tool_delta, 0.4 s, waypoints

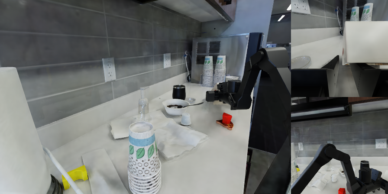R 436 275 893, 0 7 100, 100 0 0, 20. Camera 342, -1 29 96, 100 5 0

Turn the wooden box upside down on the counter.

R445500440500446500511
